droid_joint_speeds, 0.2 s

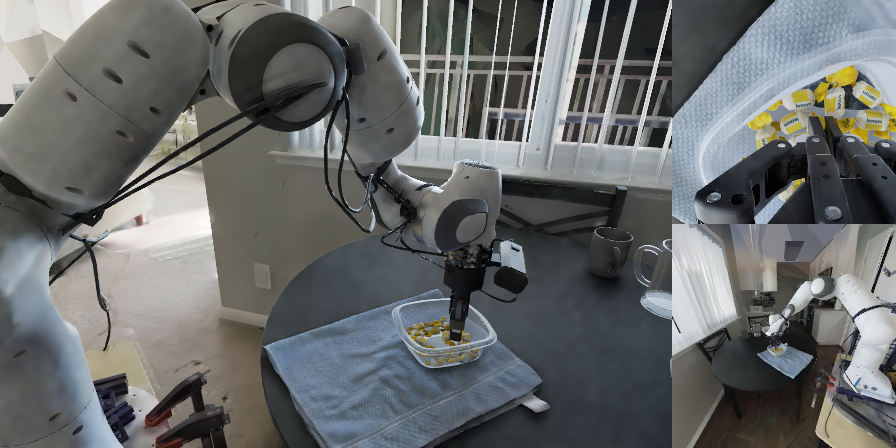R joints -13 46 11 -98 -13 142 -122, 662 -45 38, 0 -1 -100, -79 -61 0, 5. Camera 62 -502 602, 51 75 -42, 82 -57 0

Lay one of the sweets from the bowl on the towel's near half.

[-0.02, -0.10, 0.03, -0.03, 0.02, -0.07, -0.01, 1.00]
